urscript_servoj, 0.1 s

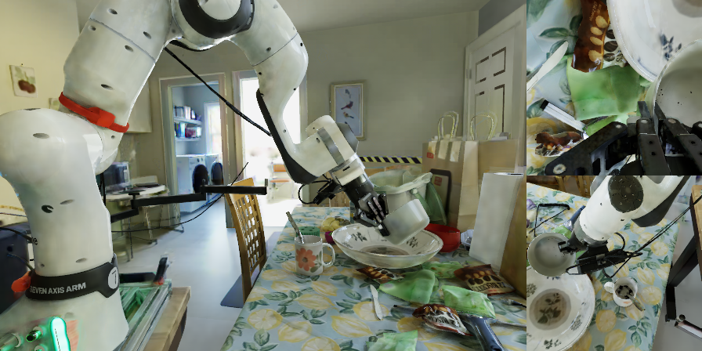R joints 7 30 16 -111 -64 151 135, 654 243 144, 48 -13 -87, 78 51 36, 7. Camera 290 -489 380, 6 99 -10, 100 -6 -4
servoj([0.1239, 0.5289, 0.2841, -1.9292, -1.1243, 2.6436, 2.3613])
rq_move(235)

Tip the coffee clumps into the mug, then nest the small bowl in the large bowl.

servoj([0.0311, 0.6640, 0.3949, -1.8009, -0.8838, 2.7146, 2.2628])
rq_move(255)
